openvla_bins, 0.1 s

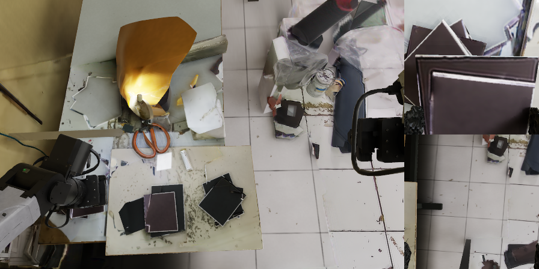R 309 3 537, -4 -6 100, 100 -4 4, 94. L -279 145 736, -6 25 97, 99 -11 9, 78. Camera 799, 0 -40 -92

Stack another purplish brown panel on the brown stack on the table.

128 128 128 128 128 128 255 122 128 131 127 128 128 181
